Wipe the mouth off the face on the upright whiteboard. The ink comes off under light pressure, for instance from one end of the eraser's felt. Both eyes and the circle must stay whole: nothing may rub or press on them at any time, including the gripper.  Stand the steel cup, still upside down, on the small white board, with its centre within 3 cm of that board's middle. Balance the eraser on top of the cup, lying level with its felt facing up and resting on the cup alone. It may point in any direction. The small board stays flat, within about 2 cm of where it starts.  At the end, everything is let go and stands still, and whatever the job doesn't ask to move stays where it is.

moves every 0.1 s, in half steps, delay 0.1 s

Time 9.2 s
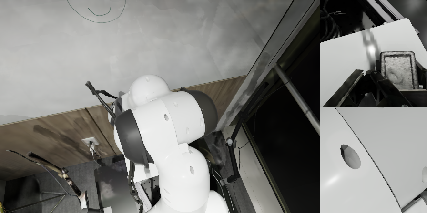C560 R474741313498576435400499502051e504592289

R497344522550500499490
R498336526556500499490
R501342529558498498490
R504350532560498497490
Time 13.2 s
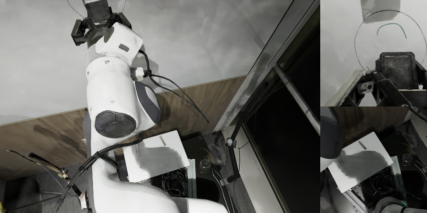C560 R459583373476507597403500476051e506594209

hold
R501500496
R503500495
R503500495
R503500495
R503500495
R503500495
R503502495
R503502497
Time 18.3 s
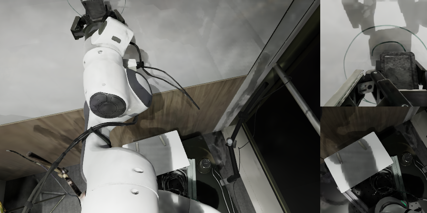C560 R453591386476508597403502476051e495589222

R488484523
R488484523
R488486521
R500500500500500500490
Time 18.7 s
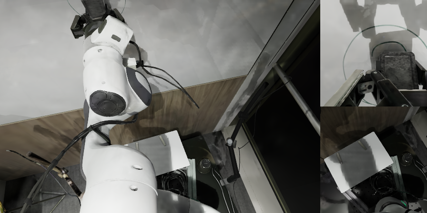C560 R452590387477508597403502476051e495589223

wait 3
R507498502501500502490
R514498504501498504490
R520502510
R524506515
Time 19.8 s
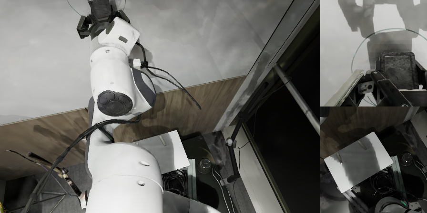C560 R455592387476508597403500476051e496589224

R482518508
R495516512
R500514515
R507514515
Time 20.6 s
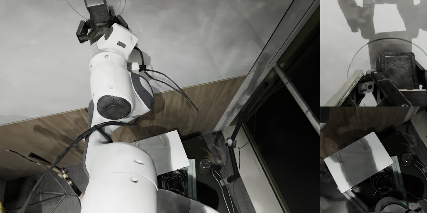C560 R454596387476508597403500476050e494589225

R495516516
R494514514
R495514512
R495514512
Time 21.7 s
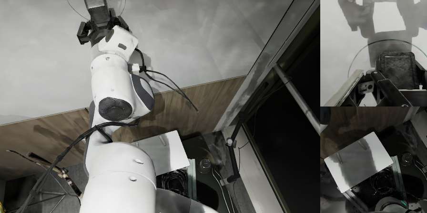C560 R454596387476507597403500476050e494589225

hold
hold
hold
hold
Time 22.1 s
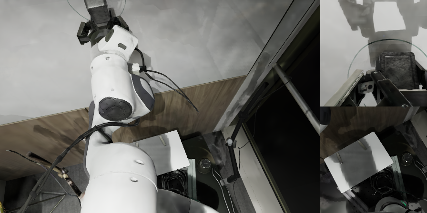C560 R454596387476507597403501476050e494589225

hold
hold
hold
hold
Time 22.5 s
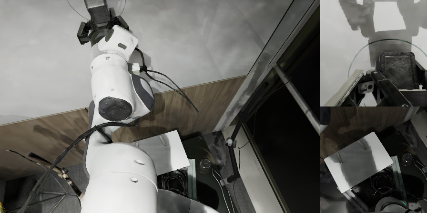C560 R454596387476507597403501476050e494589225

hold
hold
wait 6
R506500473
R514498445
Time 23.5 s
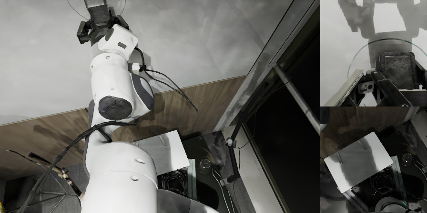C560 R454596387475507597403500475050e496589224

R516526432494494496490
R520558426489488491490
R518574433486484488490
R516590446481480485490
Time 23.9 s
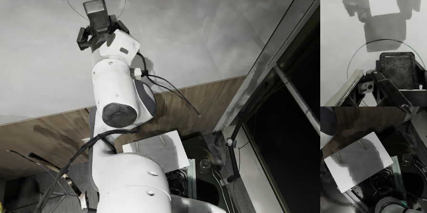C560 R455599380470512595405501470050e505588220

R511600456478476484490
R507596464480476483490
R500600468478474484490
R498604469477474482490
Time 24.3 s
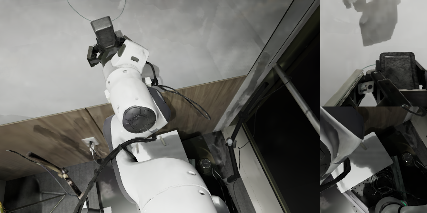C560 R457612375462525589409504460050e522587221

R497594472478474484490
R497596470479474486490
R496596468479472486490
R495590466481474485490
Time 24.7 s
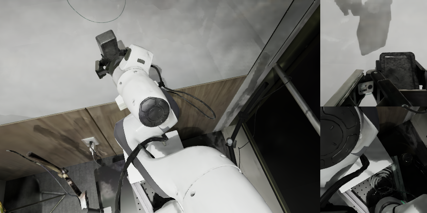C560 R457627373454539580415506448050e537587228

R496590461481472485490
R497590457481472487490
R498584454482472489490
R499586452484470490490
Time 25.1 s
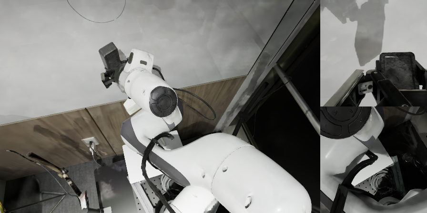C560 R456641371449551569422506437050e550590237

R500586448484468490490
R500586448485468492490
R499584444486466494490
R496584442488466495490
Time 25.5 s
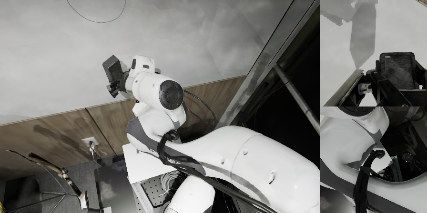C560 R457655367444561556433505426050e560594244

R496586441488464495490
R495558451491474499490
R492556450492474501490
R492560448494472502490
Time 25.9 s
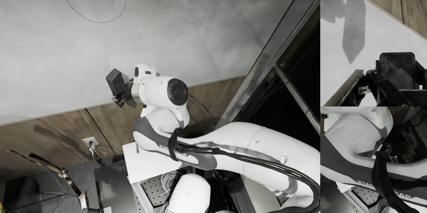C560 R457667362440567543444503417050e568599250

R494574443492466502490e573568537
R493556452495474504490e564562530
R492554448496472506490
R490556444498470507490
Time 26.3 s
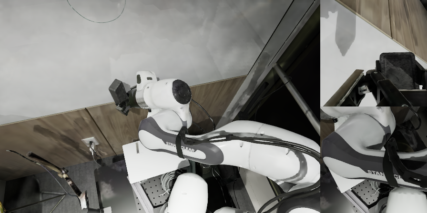C560 R458678358437570532455500411050e574605255

R491568438496464508490
R487550447499472509490
R487548445499472511490
R486552444500468513490
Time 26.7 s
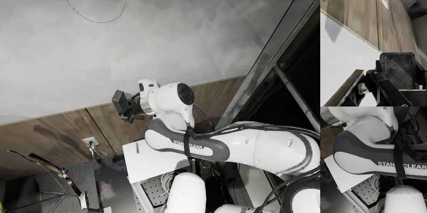C560 R459689352433571521468498405050e580612259

R488564437499464511490
R486542450500474513490
R483542449500474513490
R483548447502472512490
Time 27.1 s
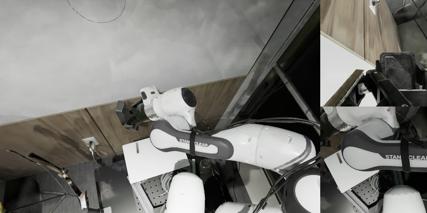C560 R460699346429570510482496402050e585619263

R485562440502468512490
R484544451502474512490e539580517
R484544451502474512490e538582515
R484548451502474512490
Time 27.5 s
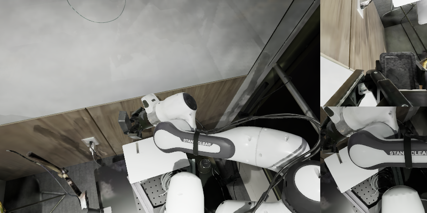C560 R460709339427569500496495400050e588625266

R485560448502472512490
R485544461501478510490
R485546461501480510490
R487550458501480510490
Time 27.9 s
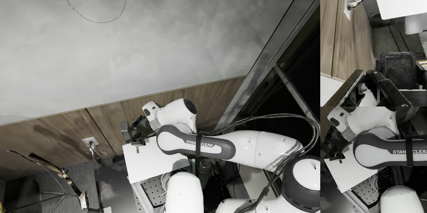C560 R461719333426567490508494401050e591632268

R488564451501480508490
R487546460502484508490
R487548460502490508490e516558505
R490548457502494508490e517552501
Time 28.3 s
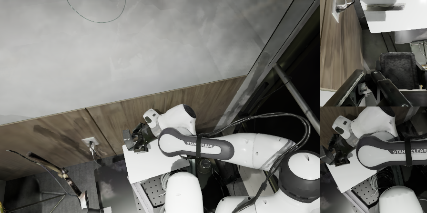C560 R462729327427566483517494402050e592636270

R492552454502496508490
R487544458502498508490
R482532464505500509490
R478522469505502509490e510536499
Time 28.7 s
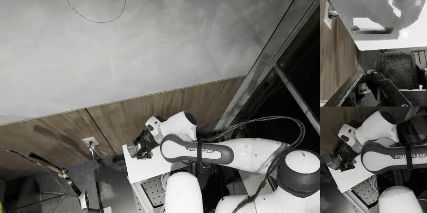C560 R465738321428566481519493402050e593639270

R476514472505502509490
R476508476505502509490
R475500481505504509490
R474498483504504507490
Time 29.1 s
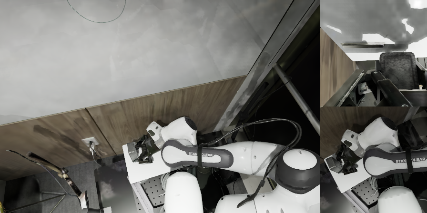C560 R466743318428566481519493402050e593641271

R472498486504502507490
R472500486504502507490e508534499
R474500490504502507490e508536499
R473500494504504507490
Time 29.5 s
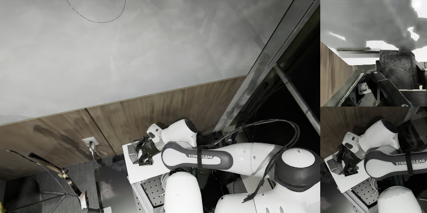C560 R466745316428566481520494402050e593642271

R473498496502504508490
R477498495502504506490
R477498495502504506490
R479498494501504504490
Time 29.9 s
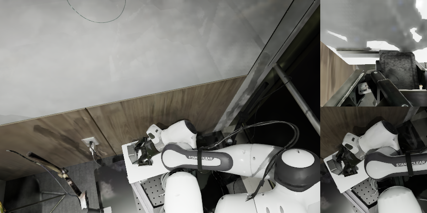C560 R465745316427566481520495402050e594643271

R479498494501504504490
R479498494
R479498494
R479498494
R479498494501504504526
R479498494501504504526
R479498494501504504526
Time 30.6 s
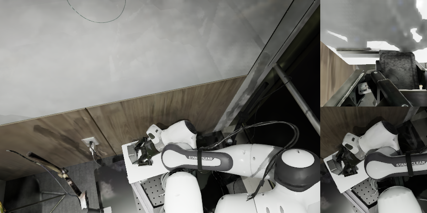C560 R465745316427566481520495402057e594644271

R478494497499504504519
R479490500500504506510
R482488502502504506500
R488490502
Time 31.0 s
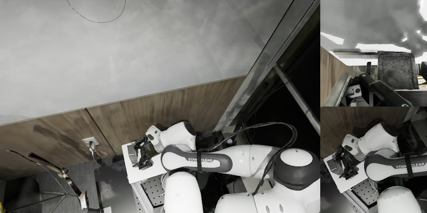C560 R463745316426565482519495402076e594645271

R494494500
R499496498
R501498497
R503498497
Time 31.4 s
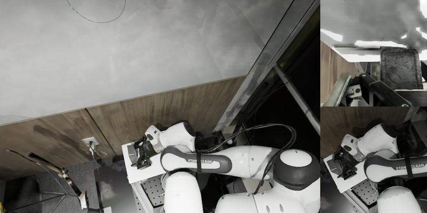C560 R462744316425564483518496402076e595647270

R503498497
R522480503
R542460512
R576438522498502492500
R603424526497502484500
R614438522495504472500
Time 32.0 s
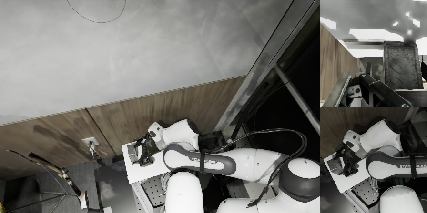C560 R469738321426565486515495401076e595644261

R614460514493506460500e472400414
R581482497491504467500e473416454
R570494496490506461500
R571500498487508458500
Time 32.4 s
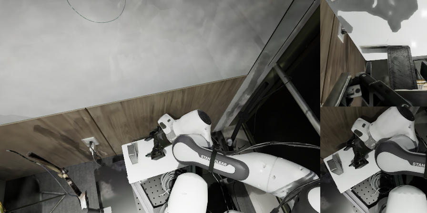C560 R483732325436576489509493401076e593634249

R581504503486510450500
R588508507487512445500
R595512509485512442500
R600512510487514439500
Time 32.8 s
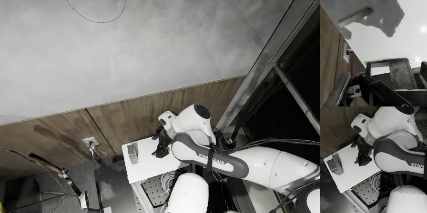C560 R493732327453587489499488401076e588622250

R602512509487514439500e427398528
R603512507489514439500e425404528
R604510504489514439500
R606508502489514440500
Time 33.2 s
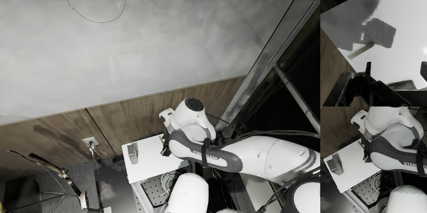C560 R505734328476596487487484402076e579610252

R606506495489514440500
R609504492491514438500
R610504483491516438500
R611502479491516438500
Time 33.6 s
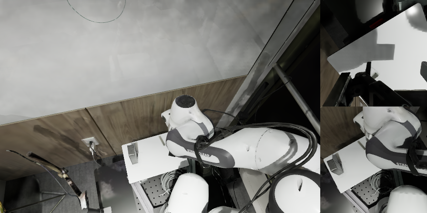C560 R518736327500599484475484404076e569601256

R612500470491516438500
R614498463491514440500
R586496472494510454500
R584496467492510454500
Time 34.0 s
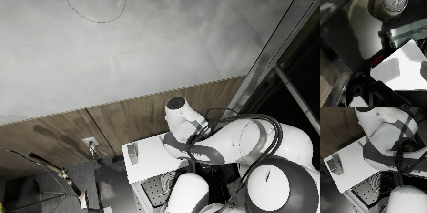C560 R532737323523595480464489407076e559593259

R583498463492512454500
R571496467493510460500e437472527
R566496470494508462500e436476531
R558494473493506466500
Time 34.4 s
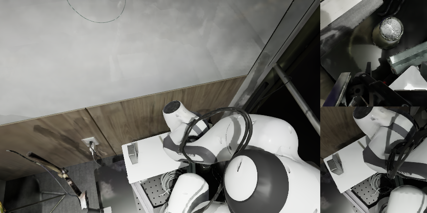C560 R542737318537589476458493410076e551589262

R555496474494506468500
R550494478495506470500
R543494482494506475500
R537492486495504477500
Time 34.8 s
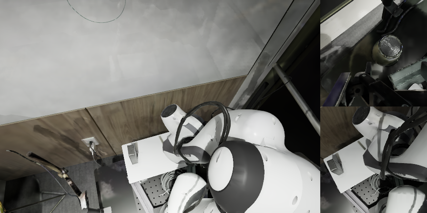C560 R548738314546584473454496411076e545587265

R532492490496504480500
R529492491496504482500
R527492493496504482500
R525492494497504484500
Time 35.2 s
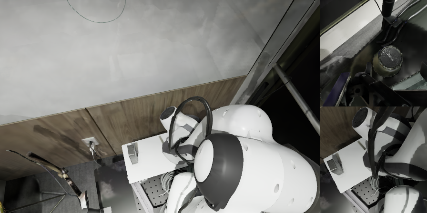C560 R552738312552580470453498412076e540586268

R520490498498504486500e485498513
R516490503501502489500e492500507
R512490505499502492500
R510490505500502494500
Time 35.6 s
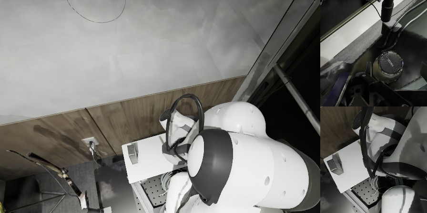C560 R553738312554579470452500412076e538586270

R509490503498502494500
R508488504498500494500
R506490504
R504492505
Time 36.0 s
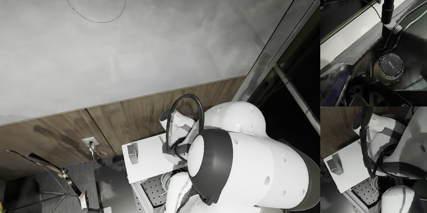C560 R554738311555578469451500413076e538586270

R501494504
hold
hold
hold
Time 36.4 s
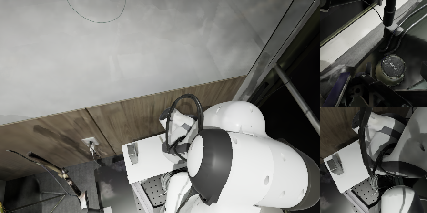C560 R554737312556577469452500412076e538586270

hold
hold
hold
hold
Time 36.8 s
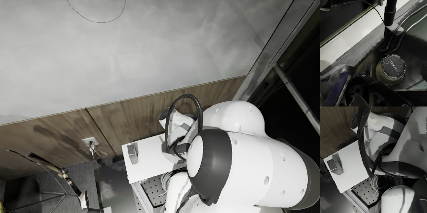C560 R554737312556577470452501412076e538586270

hold
hold
hold
R497502497
R497502497
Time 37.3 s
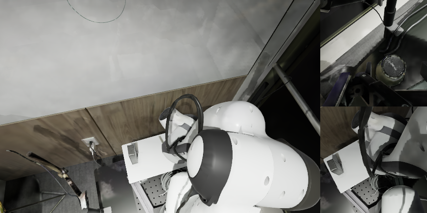C560 R554737312556577469451500413076e538586270

R497502497
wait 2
R499518498
R501534496
R502548499
R502552506
R502552508
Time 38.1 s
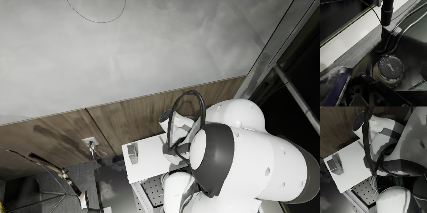C560 R555741310557576469451500413076e541588274

R501548508
R501542510
R502536512
R504532513
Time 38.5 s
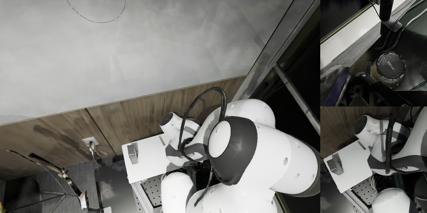C560 R555746309555577468451499413076e550592277

R506532513e554538523
R507530515e552538523
R506528513
R504524513
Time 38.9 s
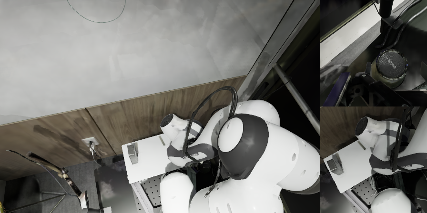C560 R555749309555577468451499413076e554595279

R504518513
R505514515
R507510515
R509510514
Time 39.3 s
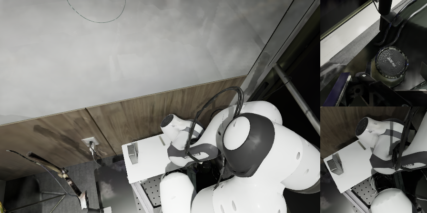C560 R554750309554577467450498413076e557597280

R509508514
R506508511
R502506508
R501504504
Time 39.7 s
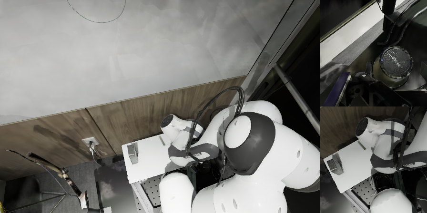C560 R555751311556577469451500413076e558598281

hold
hold
hold
hold
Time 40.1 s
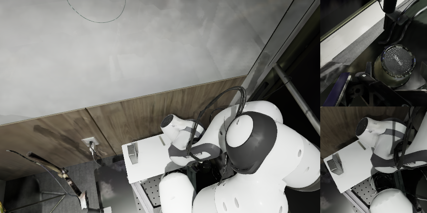C560 R555751311556577469451500413076e558599281

hold
R505494496500500500495
R510490493500500500495
R510490493
R510490493
R508492493
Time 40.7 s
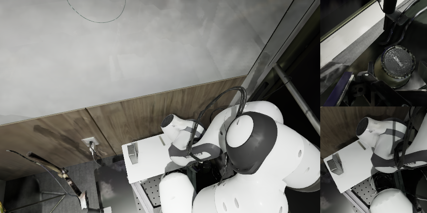C560 R556751311555577469451500413071e558599281

R506492494
R503492495
R500494494
R499496496
